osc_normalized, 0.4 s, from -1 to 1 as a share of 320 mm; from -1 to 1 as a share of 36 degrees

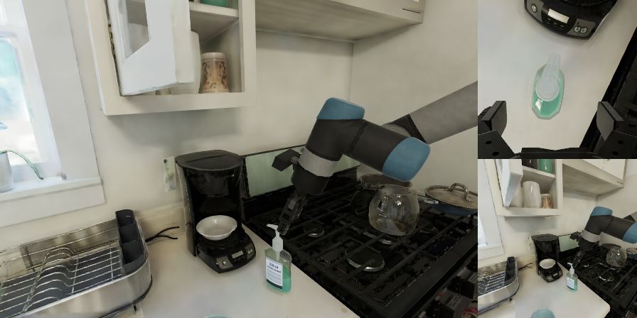R 433 336 195, 33 17 -93, 46 -89 0, 73. Camera 43 691 485, 84 -48 -24, -50 -86 -4

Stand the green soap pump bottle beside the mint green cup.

[0.018, 0.019, -0.067, 0.000, 0.000, 0.000, -0.72]
